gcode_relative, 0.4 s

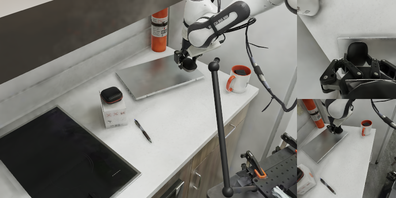R 704 25 74, 16 -8 -98, 7 100 -7, 63. Camera -166 723 812, 66 -38 -65, -50 -87 0

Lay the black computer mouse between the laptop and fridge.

G91 G1 X-5.6 Y-48.0 Z-3.0 A-0.3 B0.0 C3.0 S22.1
